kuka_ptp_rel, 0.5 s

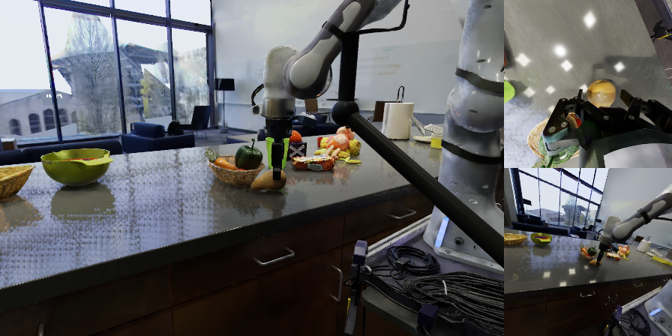R joints 24 -3 5 -146 0 144 -15, 394 222 44, 1 -1 -100, -69 72 -1, 87. Camera -225 815 279, 76 -61 -24, -63 -78 0

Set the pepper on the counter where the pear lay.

PTP_REL {A1 -2.05, A2 -10.33, A3 1.87, A4 -4.00, A5 -1.18, A6 4.34, A7 18.33}
GRIP(87.6)
